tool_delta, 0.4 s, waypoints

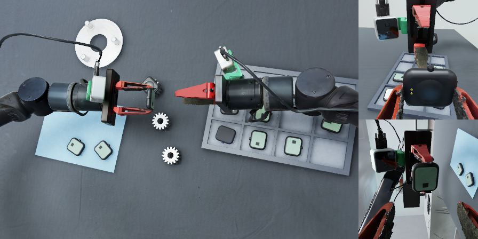R -123 657 143, -100 9 3, 9 100 0, 53. L -210 671 149, 99 8 -7, -7 -1 -100, 43. Camera 852, -21 97 15, 98 21 0

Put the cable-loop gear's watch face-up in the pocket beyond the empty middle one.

R503496533510501500501 L503498498504509500487
